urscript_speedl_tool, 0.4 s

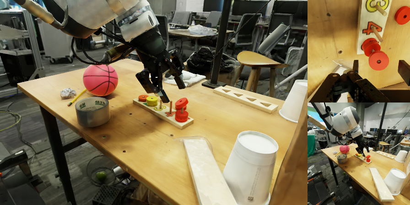R 58 215 493, 48 87 -10, 65 -28 70, 62. Camera 305, 1 44 90, 100 -2 0

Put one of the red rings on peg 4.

speedl(in_tool([-0.001, 0.001, 0.027, 0.00, 0.01, -0.01]), a=5)
rq_move(64)
